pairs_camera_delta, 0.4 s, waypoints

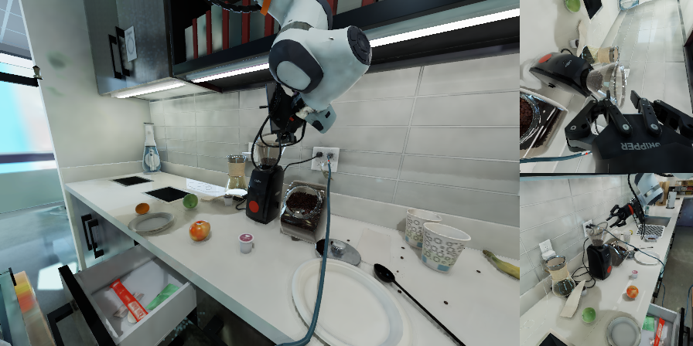R 66 -142 597, -30 22 93, -10 -98 20, 47. Camera 355, 4 -98 -21

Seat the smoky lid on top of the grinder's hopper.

position x=+2 y=+26 z=+7 rotation rx=-2.3 ry=+1.0 rz=-1.1 grip=-1
